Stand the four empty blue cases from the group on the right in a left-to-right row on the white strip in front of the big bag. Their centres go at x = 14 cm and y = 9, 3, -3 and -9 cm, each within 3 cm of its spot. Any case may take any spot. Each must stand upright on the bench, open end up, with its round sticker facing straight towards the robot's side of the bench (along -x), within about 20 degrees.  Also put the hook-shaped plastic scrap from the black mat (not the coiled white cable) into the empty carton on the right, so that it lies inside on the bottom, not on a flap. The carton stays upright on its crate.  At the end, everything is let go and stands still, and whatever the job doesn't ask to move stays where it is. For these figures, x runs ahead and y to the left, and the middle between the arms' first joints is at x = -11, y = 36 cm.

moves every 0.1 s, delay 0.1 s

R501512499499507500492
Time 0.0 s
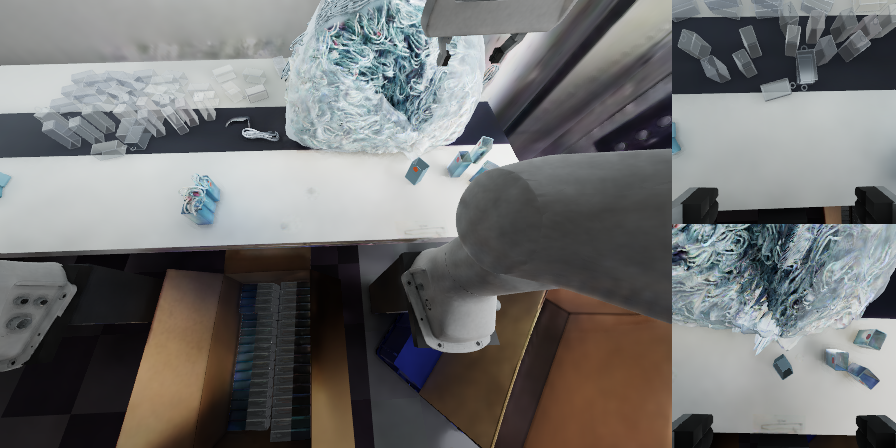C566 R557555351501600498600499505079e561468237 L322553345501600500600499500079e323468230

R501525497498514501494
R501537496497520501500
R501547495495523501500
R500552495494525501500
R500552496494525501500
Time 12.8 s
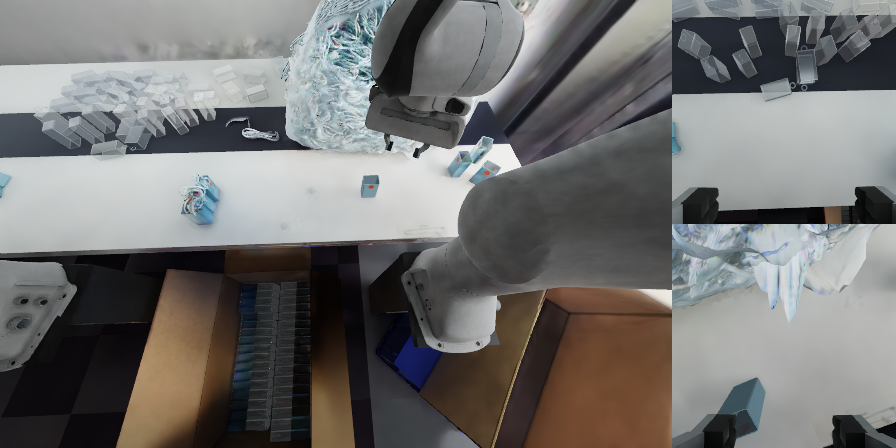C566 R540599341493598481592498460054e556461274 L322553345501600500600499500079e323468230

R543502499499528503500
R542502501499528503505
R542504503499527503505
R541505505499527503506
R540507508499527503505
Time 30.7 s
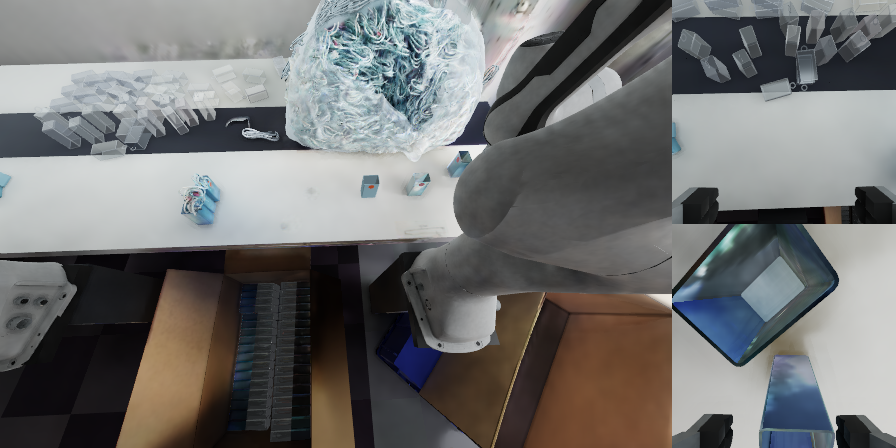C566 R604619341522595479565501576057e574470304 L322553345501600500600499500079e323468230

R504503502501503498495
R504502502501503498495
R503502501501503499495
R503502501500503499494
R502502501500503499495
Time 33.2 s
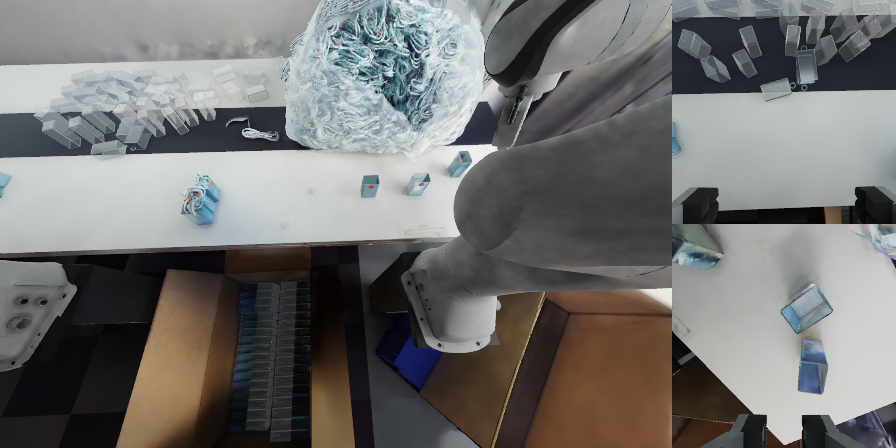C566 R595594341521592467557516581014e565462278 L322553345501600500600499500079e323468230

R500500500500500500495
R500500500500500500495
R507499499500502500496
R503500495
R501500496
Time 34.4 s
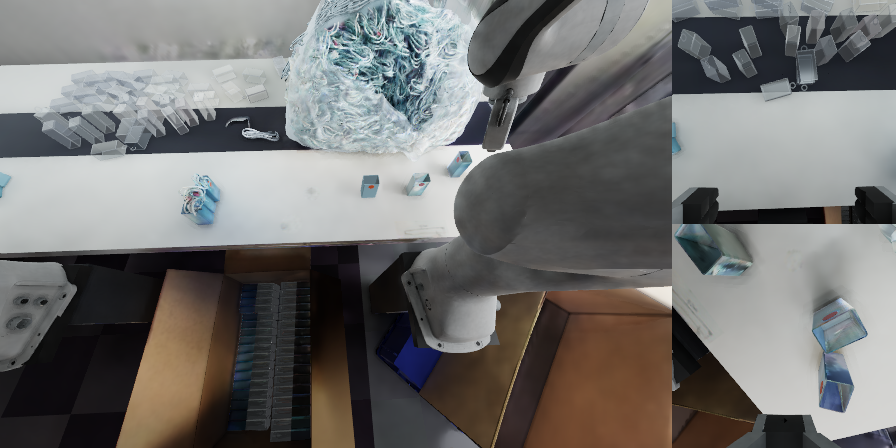C566 R590595339521591463554520582000e564462278 L322553345501600500600499500079e323468230

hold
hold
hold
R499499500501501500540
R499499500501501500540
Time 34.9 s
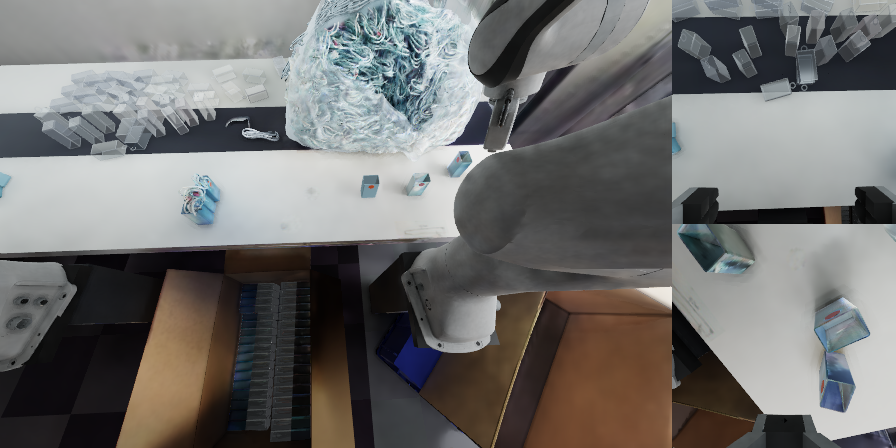C566 R590595339521590463553521582006e564462278 L322553345501600500600499500079e323468230

R499499500501501500540
R499499500501501500526
R499499500501501500514
R499499500501500500505
hold
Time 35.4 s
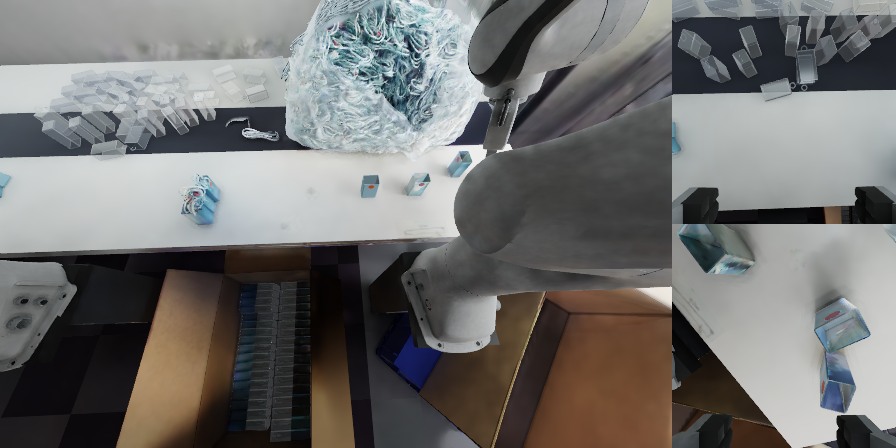C566 R590595339521591463553521582058e564462278 L322553345501600500600499500079e323468230

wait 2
R504503502506501498500
R509508504511502495500
R513512504515503493500
R516515500516502491500
R519522499512503495500
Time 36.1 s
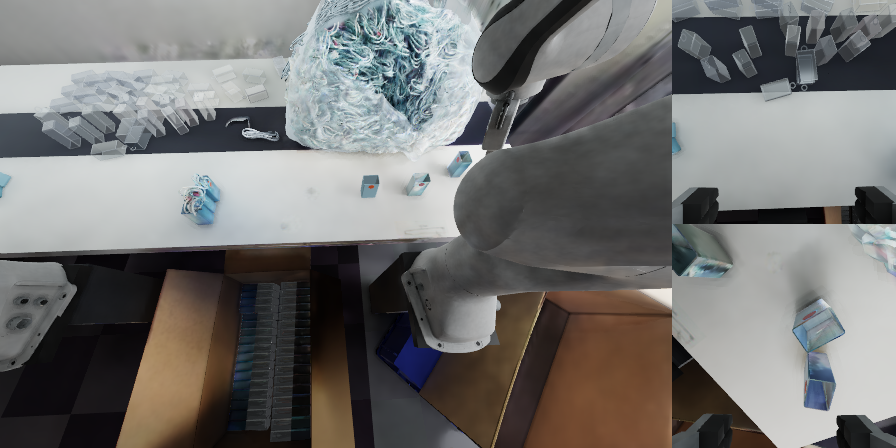C566 R593596342524593472555510583058e564462278 L322553345501600500600499500079e323468230

R523528499507504498500
R526535500504504501500
R528542501502504502500
R521536502500503501500
R517536502
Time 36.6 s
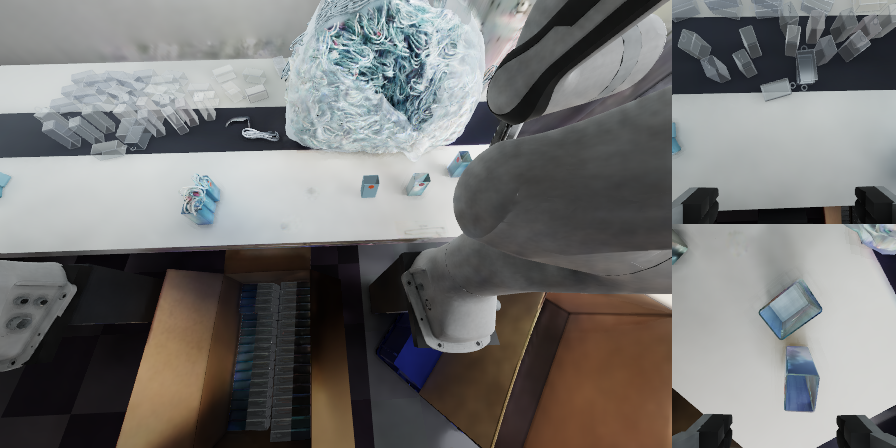C566 R601603341523595481560501580058e567463283 L322553345501600500600499500079e323468230

R513534502
R511531501
R510529499
R510527499
R509524499
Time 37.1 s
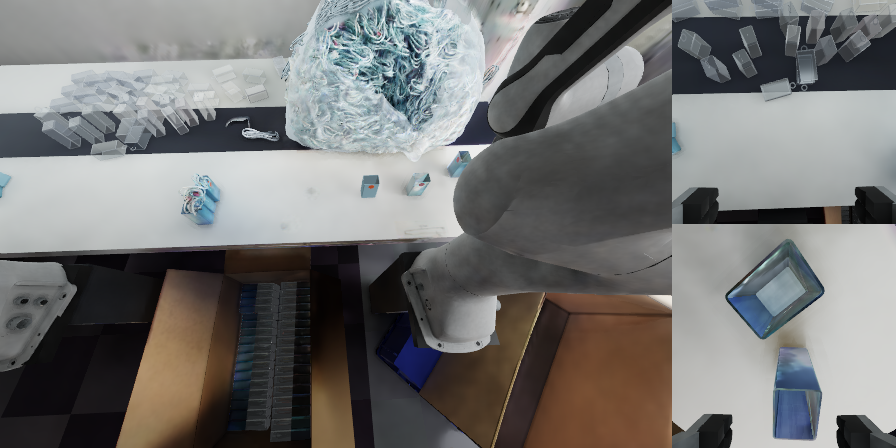C566 R604612341523595480561502579058e572466295 L322553345501600500600499500079e323468230

R507519499
R507518499
R507517499
R506516499
R506517499
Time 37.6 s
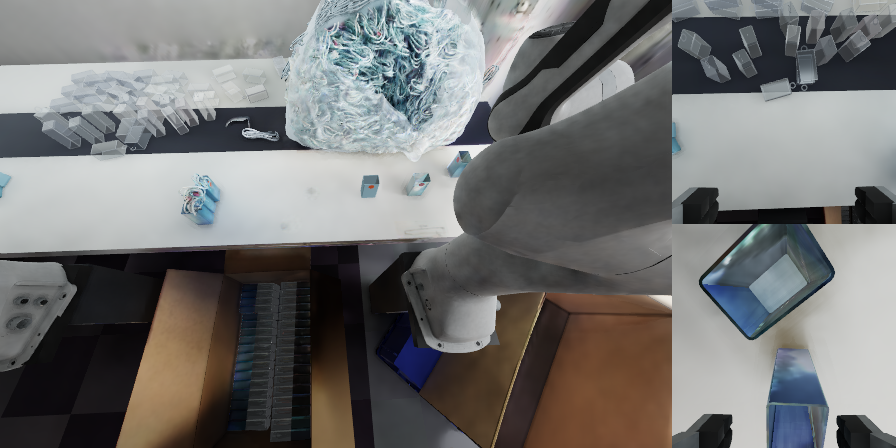C566 R605616340523595480561502579058e574468300 L322553345501600500600499500079e323468230

R506517499
R506515499
R505513500
R504511500
R504509500
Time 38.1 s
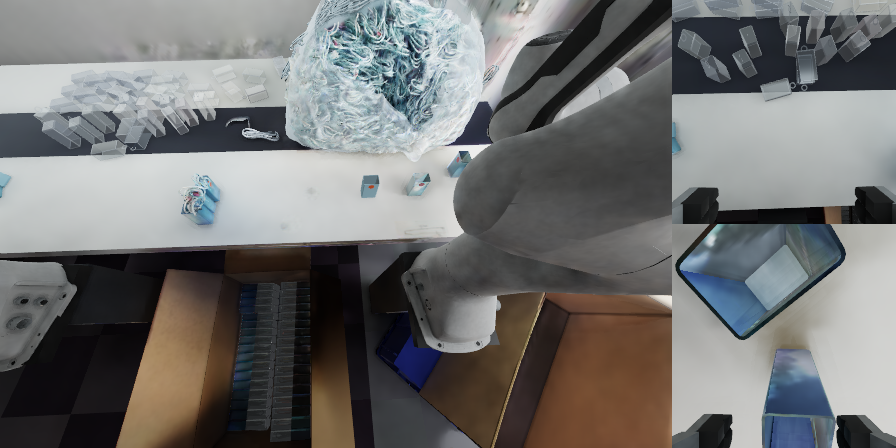C566 R606618340523595479561503579058e575469303 L322553345501600500600499500079e323468230

R504509500500499499495
R504509500500499499495
R503508500500499499494
R502507500500500499494
R500504501500500499495
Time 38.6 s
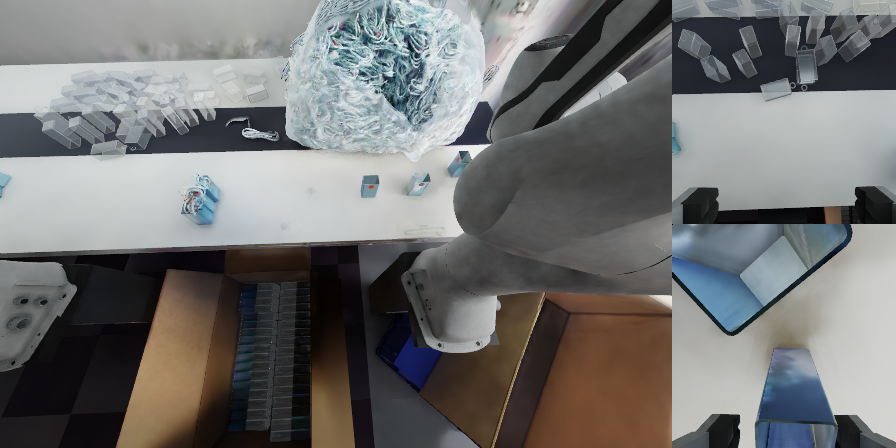C566 R607620340524595480561502579048e576470304 L322553345501600500600499500079e323468230

R499501502500500500494
R499498502500499500494
R499497501500500500494
R499497500500500500494
R499498499500500500494
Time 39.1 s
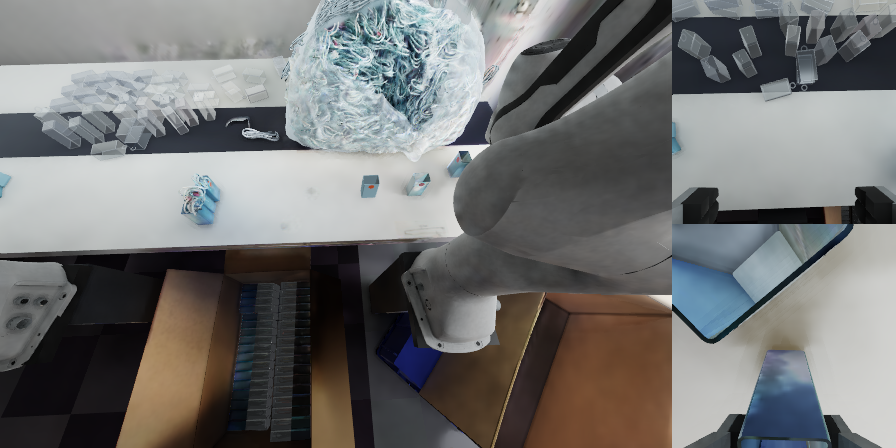C566 R607621340524595480560502580031e576471306 L322553345501600500600499500079e323468230

R499498499500500500495
R499498499500500500494
R499498498500500500495
R499498498500500500495
R499498498500500500507
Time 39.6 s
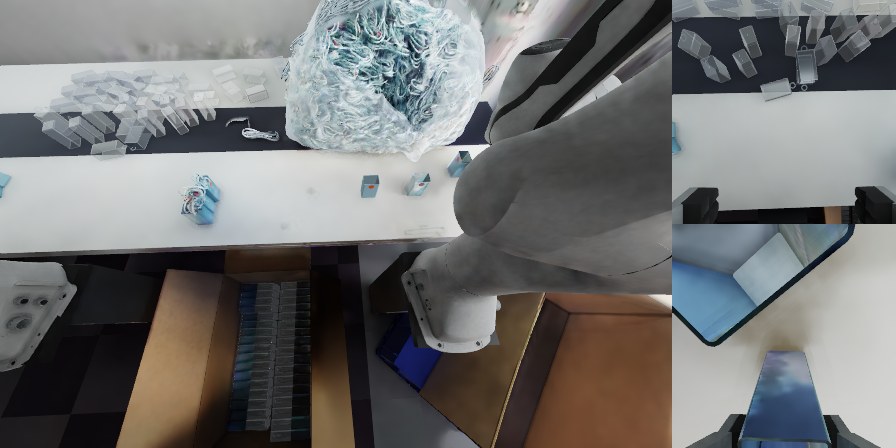C566 R607621340524595480560502580029e576471306 L322553345501600500600499500079e323468230

R499498498
R499498499
R499498499
R499498499
R499498498
R499498498
R499498498
R499498499
R499498499
R500498499
hold
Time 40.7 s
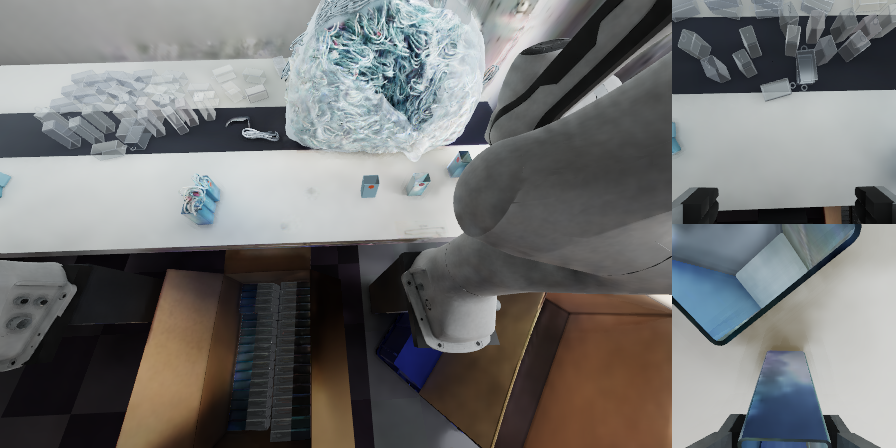C566 R606621340524595480560502580029e576471306 L322553345501600500600499500079e323468230

hold
hold
hold
hold
R501482500
R501464500501500499500
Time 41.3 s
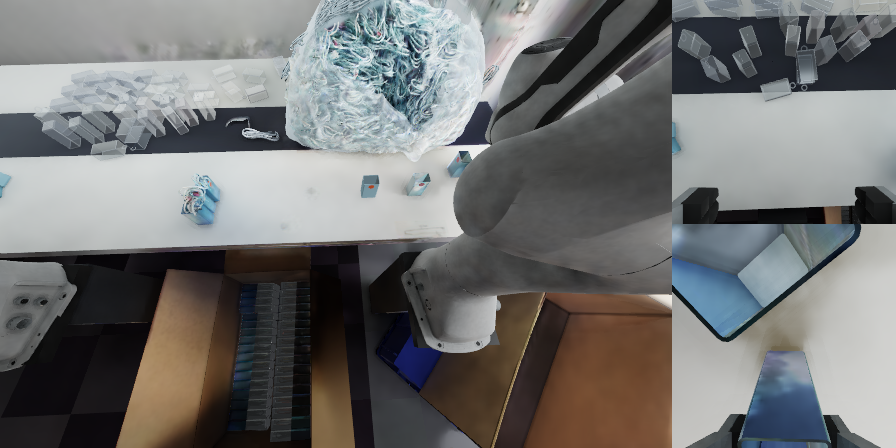C566 R607620340524595480560502580029e575470303 L322553345501600500600499500079e323468230

R499445500
R497431500
R485431496497496504500
R475437492492492508500
R462457488489489510500
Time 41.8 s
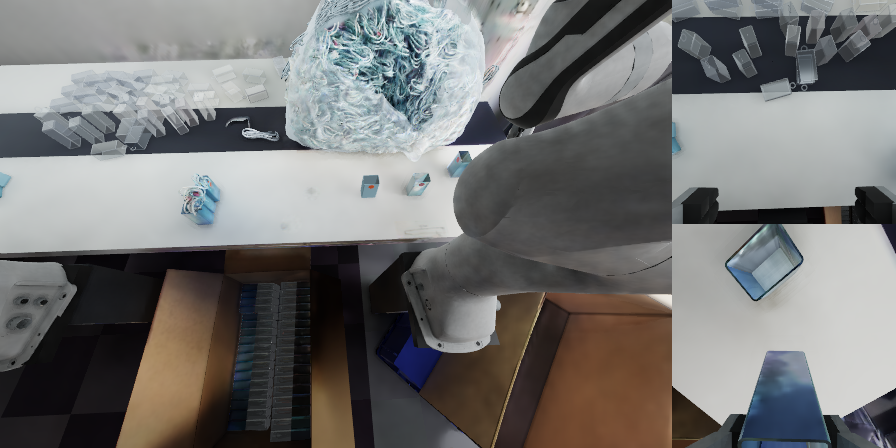C566 R607602340525594477560504580029e569463285 L322553345501600500600499500079e323468230

R455475488489489510500
R452491487489489508500
R453499487488489507500
R454502489489489506500
R454501491490489505500
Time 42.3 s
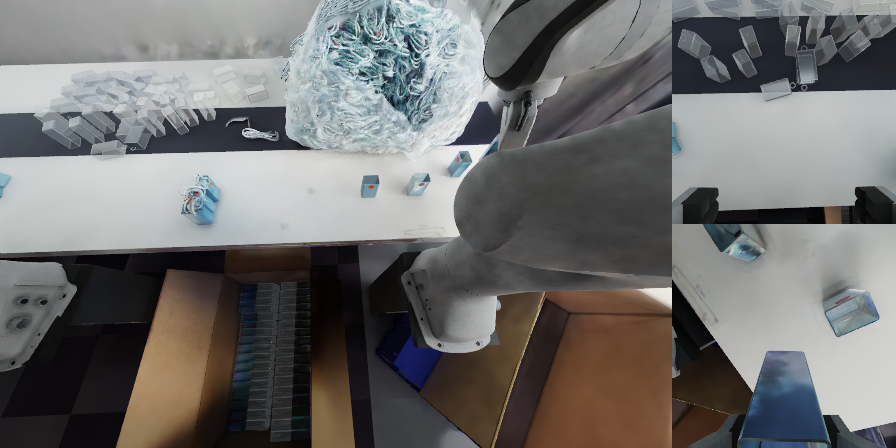C566 R592593334520592465547522585029e564461270 L322553345501600500600499500079e323468230

R454500492491489503500
R454499493492489502500
R453498494495489501500
R453498496496490500500
R453498497499490499500
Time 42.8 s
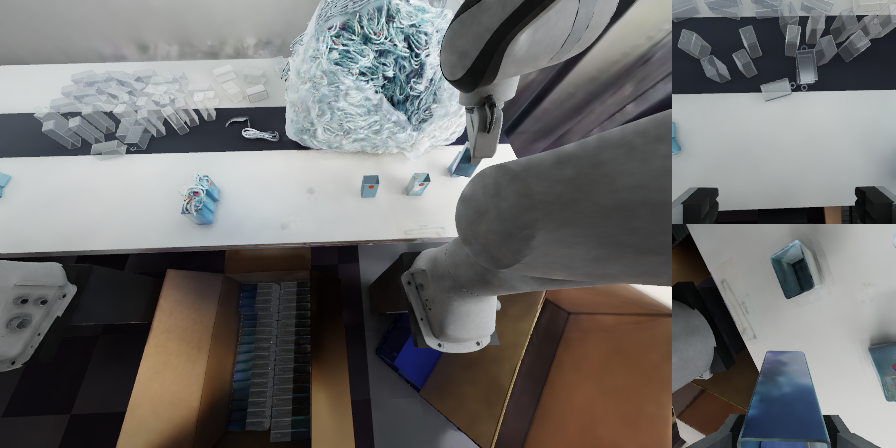C566 R575593331524587458534533588029e562461270 L322553345501600500600499500079e323468230

R452498498500491498500
R452499500503491497500
R451499501505491497500
R452502503507492498500
R451506504509492499500
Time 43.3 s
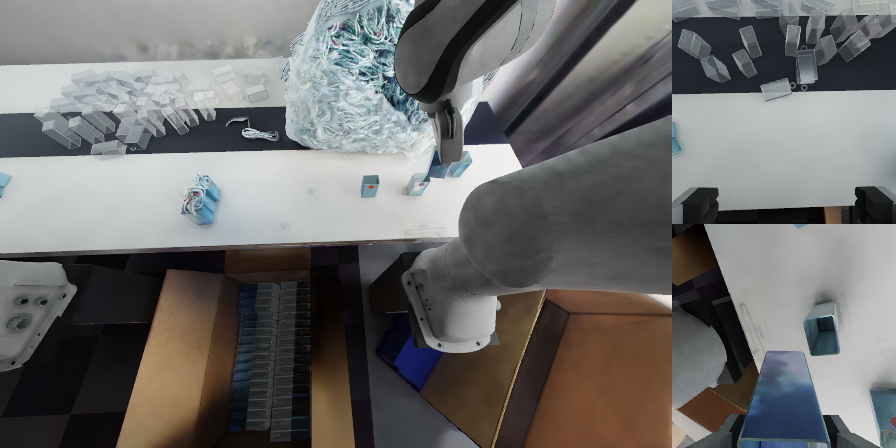C566 R558593330534586462522532592029e559461269 L322553345501600500600499500079e323468230

R454515505511492501500
R457524505512492502500
R465535503513492504500
R472544503512491505500
R481550503512491505500
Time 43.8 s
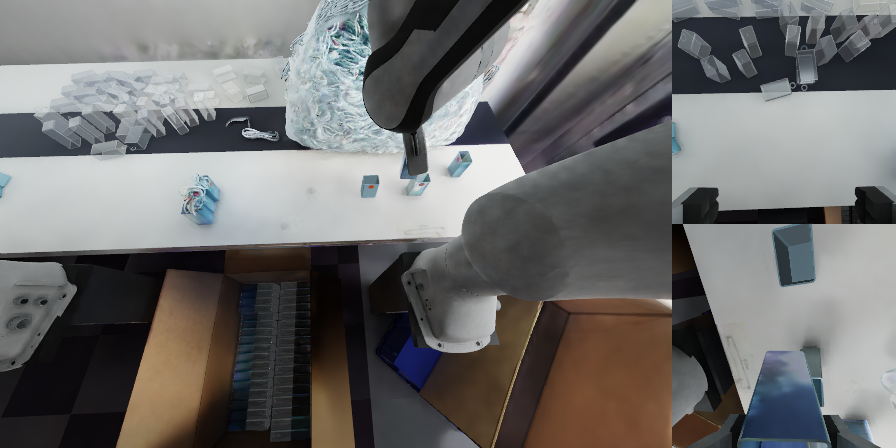C566 R544597331537591480510517598029e557461270 L322553345501600500600499500079e323468230

R486550502509493505500
R489545502507495505500
R491540503504497505500
R491534503503498505500
R491530504502498505500
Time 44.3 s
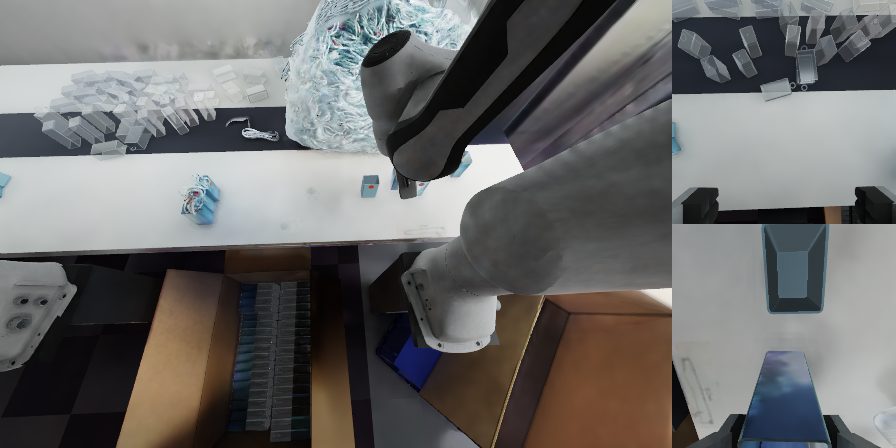C566 R542610331536593498499503600029e554462283 L322553345501600500600499500079e323468230

R491525505501499505500
R491523507501500505500
R491521508500501504500
R491521508499501504500
R491522507498501504500
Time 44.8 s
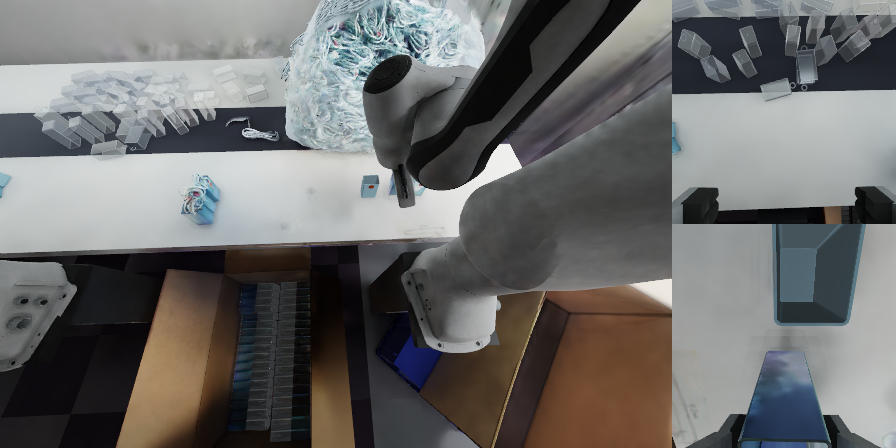C566 R542615331535594503496499600029e553464291 L322553345501600500600499500079e323468230

R491521507498501504500
R491519506497502504500
R491516506497502504500
R491514506498502504500
R492512506498502503500
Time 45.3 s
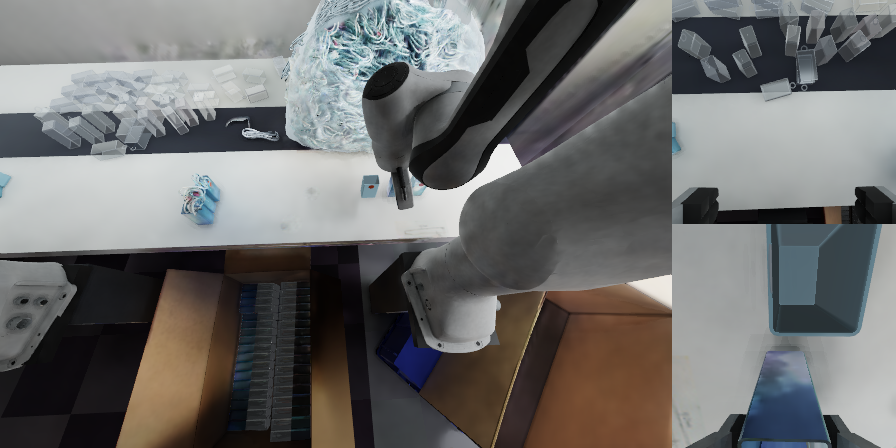C566 R541617331534594502496499600029e553465296 L322553345501600500600499500079e323468230

R492512506498501503500
R494512504498501503500
R496511500497501502500
R498510497497501501500
R499506496
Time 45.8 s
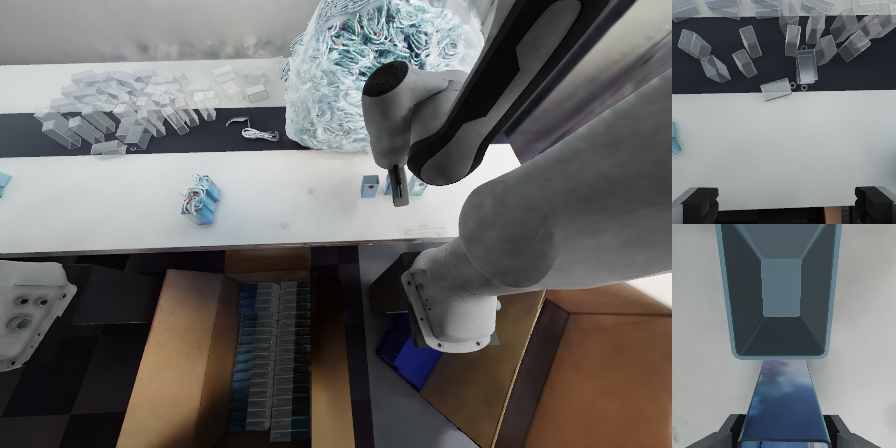C566 R540620333531595502497499600029e552467299 L322553345501600500600499500079e323468230

R499502497
R499498499
R499498499
R499498499
R499498499
R500498499
R500498499
R501498499
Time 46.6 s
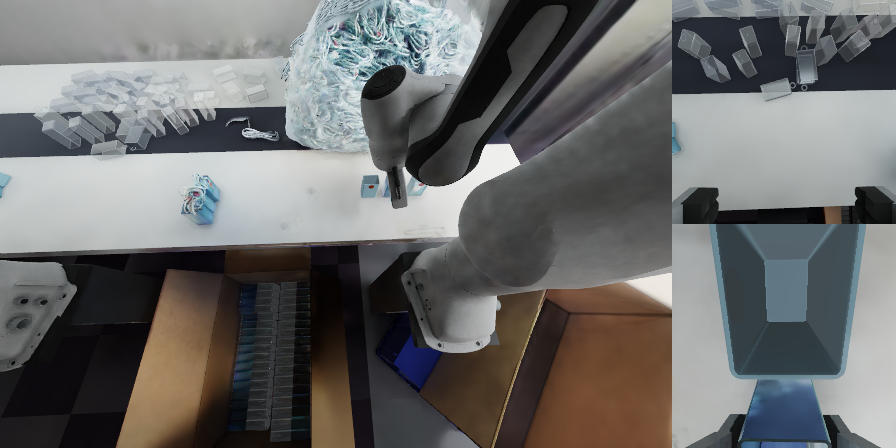C566 R539621333531595500497501600030e552468302 L322553345501600500600499500079e323468230

R501498499
R501498499
R502498499
R502498499501500499519
R502498499501500499519
R502498499500500499513
R502498499
R502498499
R502498499
R497483500
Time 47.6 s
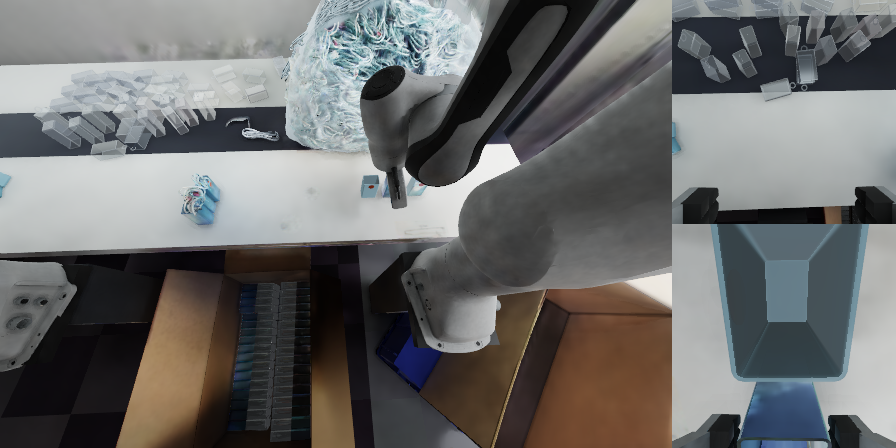C566 R539621333531595500497501600049e552467301 L322553345501600500600499500079e323468230

R492467500
R486449500501501500500
R484435500503501500500
R495438501504508501500
R505447502504515502500
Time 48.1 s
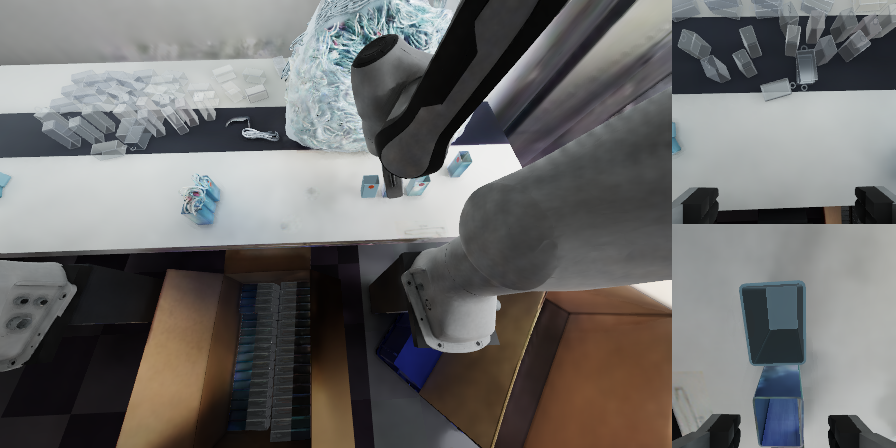C566 R535610334532595496503503600049e552463287 L322553345501600500600499500079e323468230

R519466504503520503500
R528483507501523505500
R532496509500525505505
R534503511499527505505
R534506512500528505506
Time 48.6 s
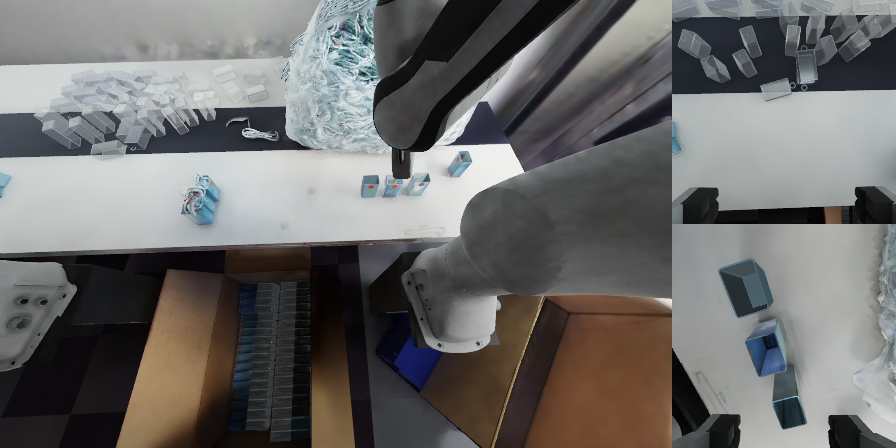C566 R543598336530595493528499596050e557461268 L322553345501600500600499500079e323468230

R532508513500528505500
R530509514500529505506
R529511516501529505505
R528512519501529505505
R528513521501529505500
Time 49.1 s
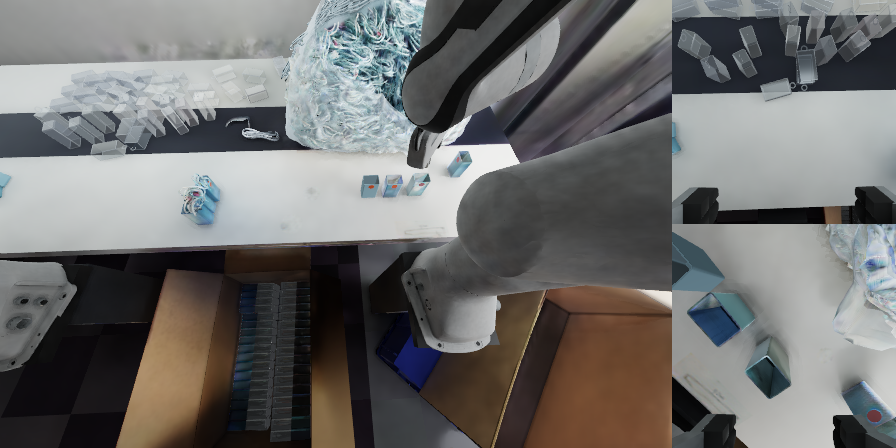C566 R557599338523596485559498580054e558461269 L322553345501600500600499500079e323468230

R529514523501529504506
R530514524501529504505
R531515524501529504500
R532515524501529504500
R533515525502529503500
